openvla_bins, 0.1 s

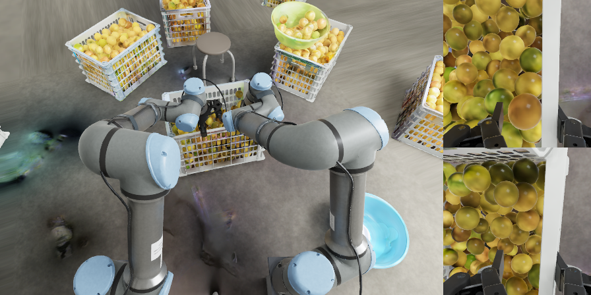R 106 -121 1254, -14 41 90, 22 90 -37, 50. L -87 -79 1233, 5 47 88, 22 85 -47, 51. Camera 1331, 1 -54 -84

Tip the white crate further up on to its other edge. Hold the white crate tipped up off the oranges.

127 127 127 129 128 128 147 128 126 128 128 128 128 146
